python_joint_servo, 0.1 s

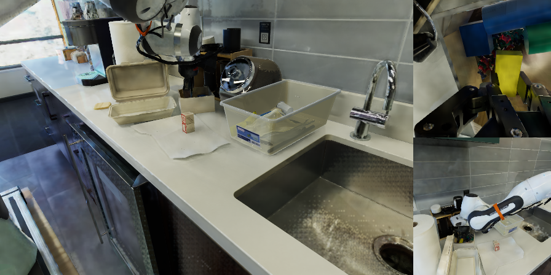R joints -4 62 38 -75 -35 136 -94, 708 336 30, 11 21 -97, -75 -63 -22, 27. Camera 77 -441 370, 60 65 -46, 72 -70 -5
arm.servo_j([-0.072, 1.090, 0.671, -1.315, -0.607, 2.378, -1.638])
arm.gripper.move(0.027)

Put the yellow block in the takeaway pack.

arm.servo_j([-0.169, 0.934, 0.739, -1.457, -0.557, 2.326, -1.628])
arm.gripper.move(0.000)
